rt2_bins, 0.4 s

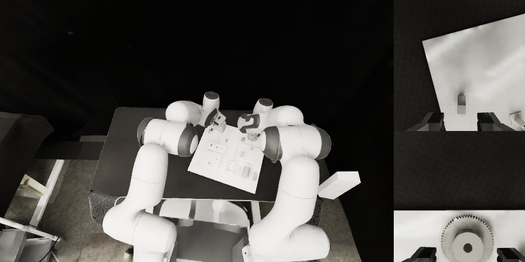R 631 -243 48, 0 0 -100, -28 -96 0, 56. L 646 25 56, 0 -1 -100, -51 -86 1, 31. Camera -145 49 1152, 57 4 -82, 7 -100 1

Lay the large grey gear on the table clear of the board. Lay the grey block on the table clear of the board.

0 128 128 127 128 128 128 67 128 128 128 128 128 128 147
